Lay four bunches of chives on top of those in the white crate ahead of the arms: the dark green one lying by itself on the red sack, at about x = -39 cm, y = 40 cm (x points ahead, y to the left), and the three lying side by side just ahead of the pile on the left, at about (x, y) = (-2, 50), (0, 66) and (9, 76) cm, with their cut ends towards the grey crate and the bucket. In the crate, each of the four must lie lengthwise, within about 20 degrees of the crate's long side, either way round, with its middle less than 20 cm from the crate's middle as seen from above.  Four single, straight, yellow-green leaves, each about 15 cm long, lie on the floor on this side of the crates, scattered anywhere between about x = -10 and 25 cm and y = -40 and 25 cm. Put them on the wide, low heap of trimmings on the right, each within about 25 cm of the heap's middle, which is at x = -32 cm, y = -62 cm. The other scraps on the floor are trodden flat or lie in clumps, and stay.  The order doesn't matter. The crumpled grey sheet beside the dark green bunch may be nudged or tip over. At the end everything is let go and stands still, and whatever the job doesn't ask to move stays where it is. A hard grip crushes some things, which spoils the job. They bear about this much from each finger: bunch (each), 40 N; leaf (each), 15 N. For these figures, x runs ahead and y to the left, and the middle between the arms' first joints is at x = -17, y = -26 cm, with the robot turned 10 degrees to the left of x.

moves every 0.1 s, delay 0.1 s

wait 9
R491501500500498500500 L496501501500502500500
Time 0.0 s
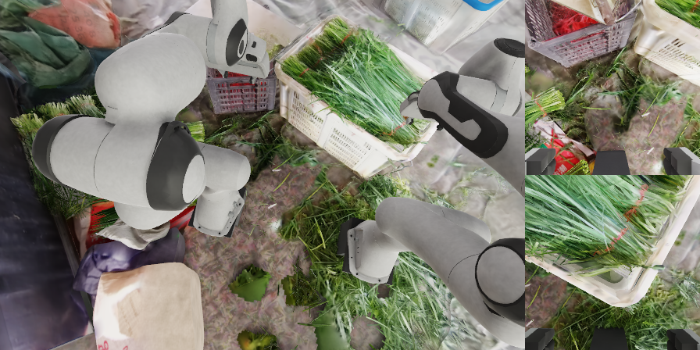C569 R627663354501600499597498476079e597578243 L483663397502600501597499474078e453577285

R482503500500495500500 L491503502500503500500
R462506499500490500488 L482506504499506500500
R450507498500487500488 L477508505499509500500
R439508498501485500488 L469510508499512500500
R437509499501484501495 L464511509499513500500
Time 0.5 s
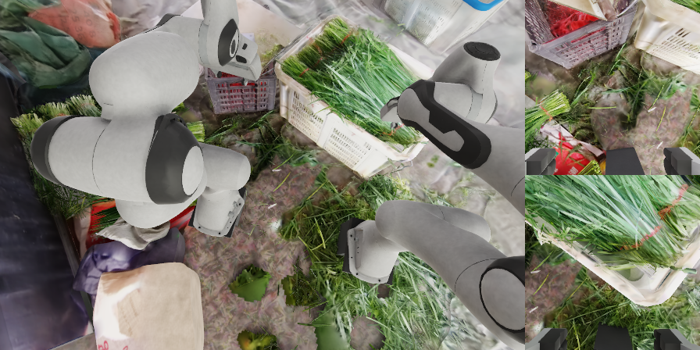C569 R607666353502600499600498496062e600578240 L473665399501600499592498461078e452576287

R436510499500483501484 L459513509498514500500
R435511499500483500500 L459514509498516500500
R435511501500484500485 L458513510498516500500
R435512502500484501500 L458513511498515500500
R437515505500483501488 L458513510498515500500
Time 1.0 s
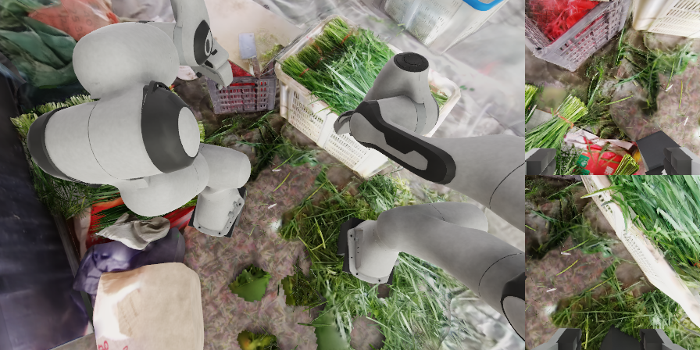C569 R576671352502600500597498525035e603577245 L454672402501600496579497439078e451574294

R437519507500483501500 L459514510498516501500
R439523510499484500500 L459516509499516501500
R440525512499484500500 L459517510499515501500
R444529516500485500500 L460521509499514500500
R446533518500485500500 L462522509499514500500
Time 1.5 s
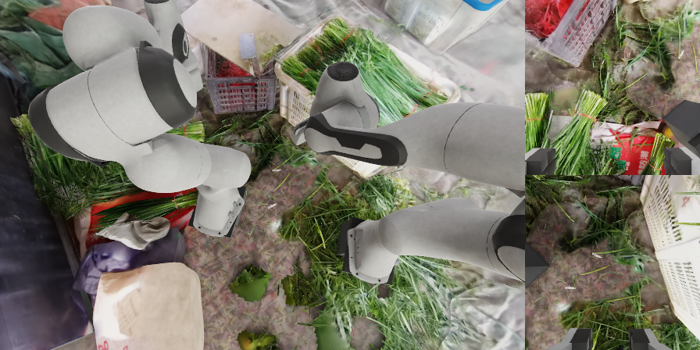C569 R544682355501600500584499554025e598572269 L432680406498600493559495419078e450572306

R449536521500486500494 L464525508499513500500
R449538523500487500494 L465526507499513501500
R452539525500487500495 L467529507499512500500
R452540524500486500506 L469531507500511500500
R451539524500486500500 L471534506500510499500
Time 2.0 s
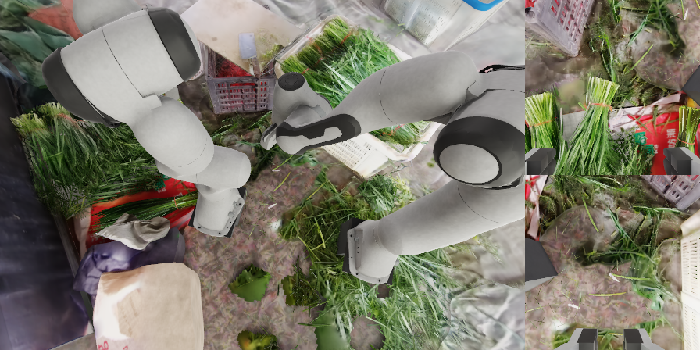C569 R517702365500600499567500574018e587579304 L413693409496600491538494408078e450572325

R452539524501487500500 L474536505500509499500
R452539524501487500500 L477538505500508499500
R452540524500487499500 L478539505500508500500
R454543524500488499500 L481541503500507499500
R455544524500489499500 L483541502500505498500
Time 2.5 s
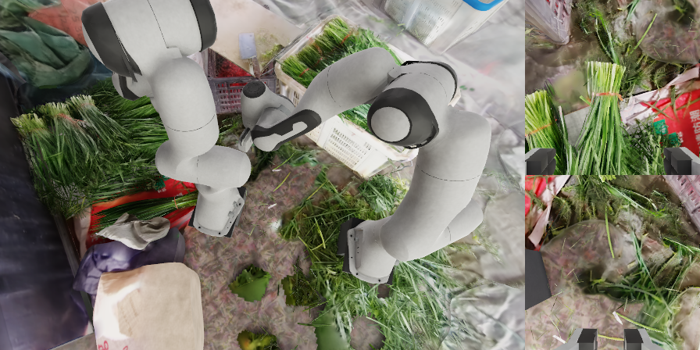C569 R490725377500600499544500590018e571603329 L400715410495600491521492403078e451580352

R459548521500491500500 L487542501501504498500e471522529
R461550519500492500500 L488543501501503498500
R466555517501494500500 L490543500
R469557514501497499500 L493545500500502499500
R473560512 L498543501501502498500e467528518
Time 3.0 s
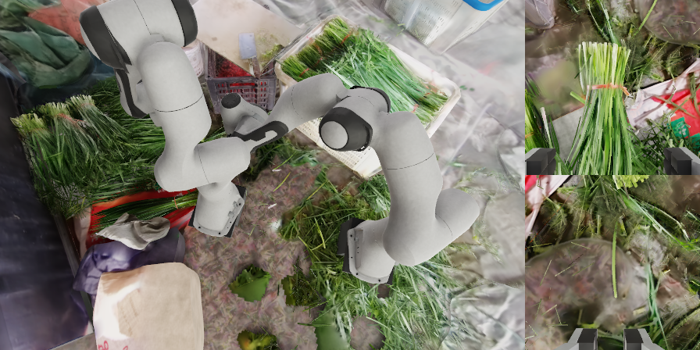C569 R473750384500600499533501594018e558631337 L394735409498600492517492402078e440591365

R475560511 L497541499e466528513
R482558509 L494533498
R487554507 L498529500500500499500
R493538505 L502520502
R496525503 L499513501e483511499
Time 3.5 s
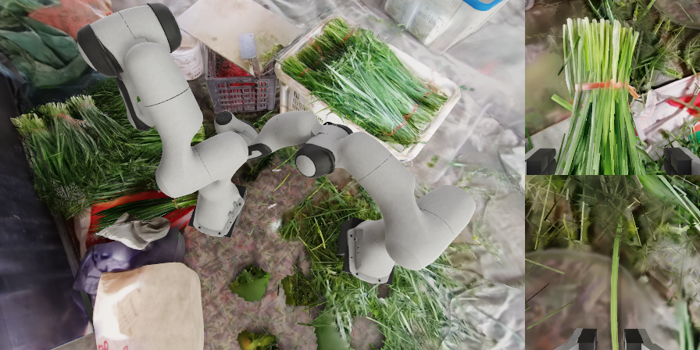C569 R464780387500600500532500595018e549665333 L394753408500600492515492401078e427603372

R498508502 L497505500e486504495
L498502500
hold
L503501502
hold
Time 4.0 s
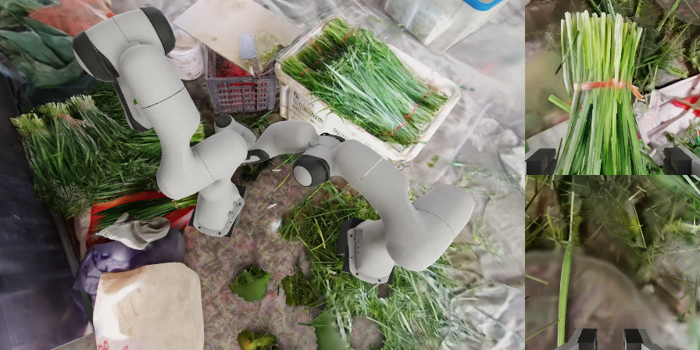C569 R463784388501600500532500595018e549674329 L393755408501600492515492401078e424605371

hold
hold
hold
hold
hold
